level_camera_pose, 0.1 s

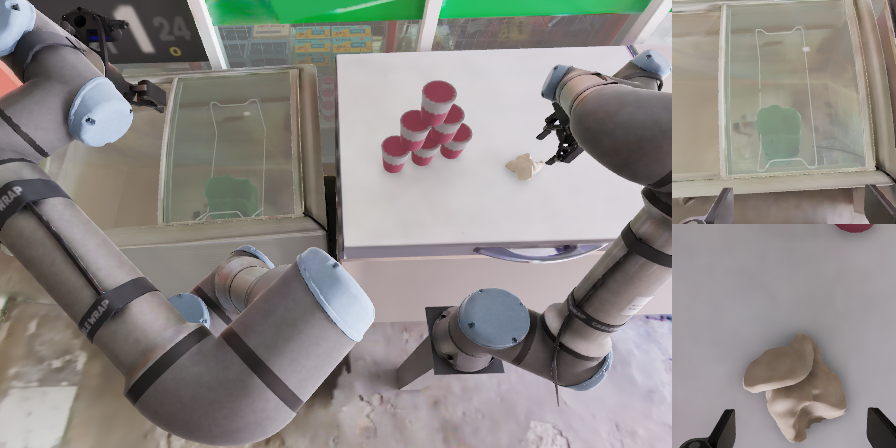R 576 848 692, -33 95 1, -2 -1 100, 88. L -395 526 547, -1 89 46, 100 0 2, 88. Camera 938, -2 88 48, 100 2 0
R644712423467595501498499600088 L401632387499589546600500502088

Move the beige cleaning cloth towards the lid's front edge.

R642717426469595491468499595088
